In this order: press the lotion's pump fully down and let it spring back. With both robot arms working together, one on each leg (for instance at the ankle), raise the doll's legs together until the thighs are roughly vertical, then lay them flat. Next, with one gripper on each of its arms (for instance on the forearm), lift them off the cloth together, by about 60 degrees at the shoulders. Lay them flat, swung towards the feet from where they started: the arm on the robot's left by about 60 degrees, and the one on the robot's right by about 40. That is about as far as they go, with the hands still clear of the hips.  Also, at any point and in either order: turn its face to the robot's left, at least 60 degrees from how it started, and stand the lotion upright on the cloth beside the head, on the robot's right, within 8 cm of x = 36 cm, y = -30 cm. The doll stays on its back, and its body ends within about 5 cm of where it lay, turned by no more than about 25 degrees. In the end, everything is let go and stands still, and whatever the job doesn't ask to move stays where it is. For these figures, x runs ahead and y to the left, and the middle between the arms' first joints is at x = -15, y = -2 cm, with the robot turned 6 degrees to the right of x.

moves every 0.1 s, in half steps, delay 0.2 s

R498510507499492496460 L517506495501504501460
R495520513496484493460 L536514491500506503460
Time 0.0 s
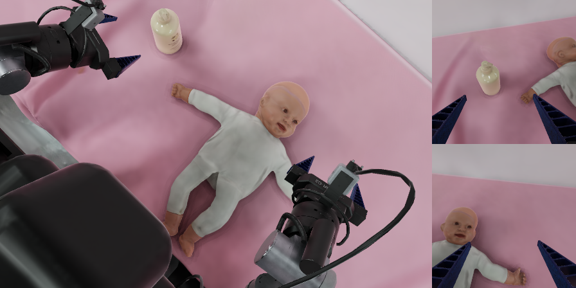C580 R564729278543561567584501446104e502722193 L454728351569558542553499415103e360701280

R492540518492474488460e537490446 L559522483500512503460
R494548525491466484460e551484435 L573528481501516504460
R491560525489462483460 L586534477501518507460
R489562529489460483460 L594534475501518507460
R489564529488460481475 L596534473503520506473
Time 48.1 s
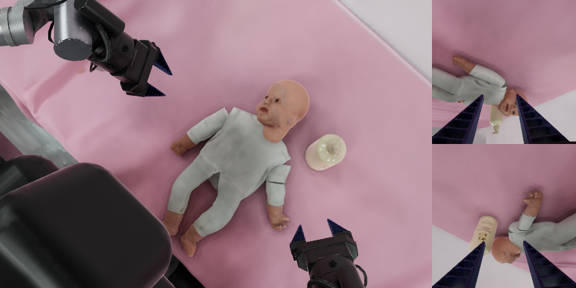C580 R557748249504587549404517479060e543663151 L473749330547588489528497596051e374678324

hold
hold
hold
hold
hold
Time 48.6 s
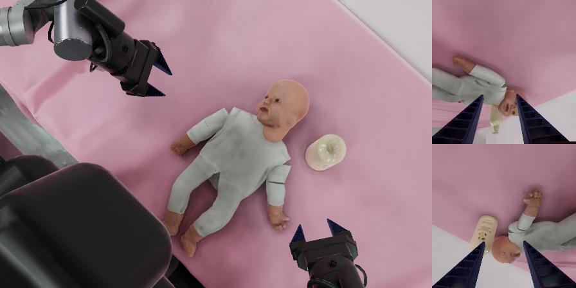C580 R557748250504587549404517479060e543663151 L473749330547588489528497596051e374678324

hold
hold
hold
hold
hold
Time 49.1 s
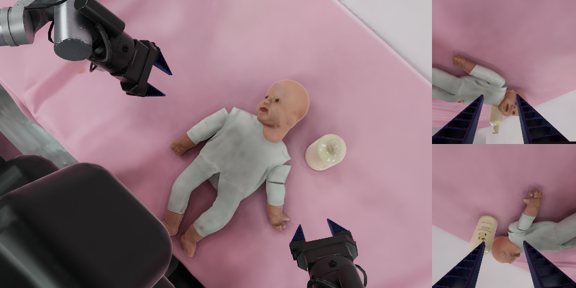C580 R557748250504587549404517479060e543663151 L473749330547588489528497596051e374678324

done
